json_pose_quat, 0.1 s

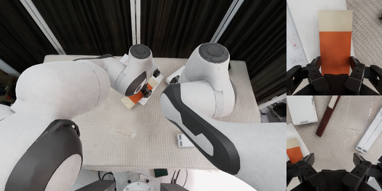R 463 -148 194, 0 1 -100, -83 -56 0, 85. L 555 22 50, -1 0 -100, -68 -73 0, 63. Camera 218 7 845, 37 0 -93, 5 -100 3
{"right": {"position": [0.463, -0.148, 0.194], "rotation": [0.003, -0.882, 0.471, 0.002], "gripper": 0.085}, "left": {"position": [0.555, 0.022, 0.050], "rotation": [0.001, 0.931, -0.366, -0.003], "gripper": 0.063}}

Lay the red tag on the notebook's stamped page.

{"right": {"position": [0.479, -0.131, 0.185], "rotation": [0.007, -0.898, 0.441, -0.001]}, "left": {"position": [0.573, 0.035, 0.051], "rotation": [0.001, 0.938, -0.346, -0.002], "gripper": 0.023}}
